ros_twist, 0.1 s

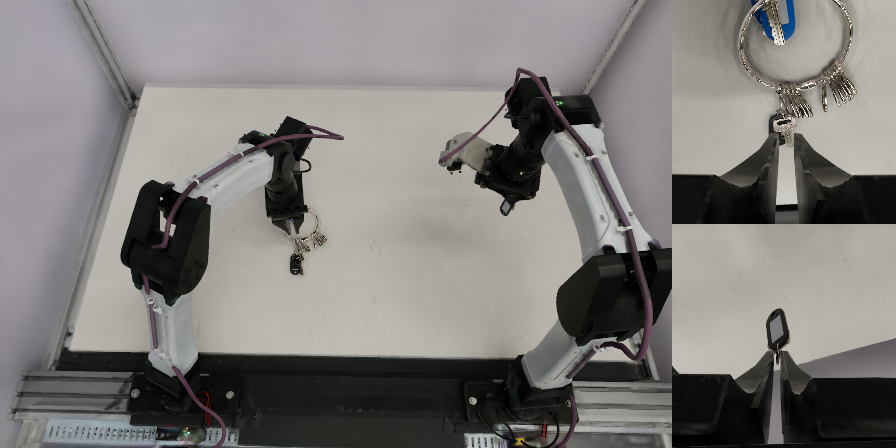R 324 -279 208, 16 11 -98, 97 -22 14, 2. L 332 127 67, 13 -7 -99, 11 -99 9, 11. Camera -171 21 956, 50 1 -87, 2 -100 0

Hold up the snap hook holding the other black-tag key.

right_twist: {linear: {x: 0.000, y: 0.000, z: 0.000}, angular: {x: 0.00, y: 0.00, z: 0.00}}
right_gripper: {position: 0.000}
left_twist: {linear: {x: -0.035, y: 0.009, z: -0.032}, angular: {x: -0.52, y: 0.14, z: 0.36}}
left_gripper: {position: 0.011}
